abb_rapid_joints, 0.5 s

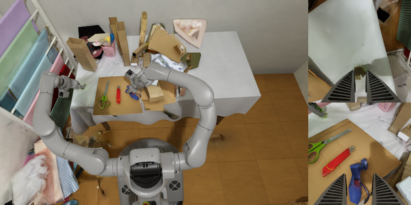R joints 84 -23 -113 -93 152 -54 -29, 530 77 108, 37 30 -88, 69 -72 4, 64. L joints -77 65 125 -71 114 -58 44, 633 455 28, 43 -20 -88, 41 91 -1, 27. Camera -147 -30 1165, 47 -3 -88, -8 -100 -1
T_ROB_R: MoveAbsJ [83.8,-22.6,-113.4,-93.0,152.5,-54.0,-29.2], vmax, fine, tool0;
T_ROB_R: g_MoveTo 64.2;
T_ROB_L: MoveAbsJ [-76.8,64.9,125.2,-71.2,113.5,-57.9,44.2], vmax, fine, tool0;
T_ROB_L: g_MoveTo 26.9;

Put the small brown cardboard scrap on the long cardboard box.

T_ROB_R: MoveAbsJ [84.9,-25.9,-111.9,-93.7,151.9,-56.0,-29.2], vmax, fine, tool0;
T_ROB_R: g_MoveTo 64.8;
T_ROB_L: MoveAbsJ [-77.1,64.6,125.3,-70.8,113.6,-58.3,44.4], vmax, fine, tool0;
T_ROB_L: g_MoveTo 24.9;
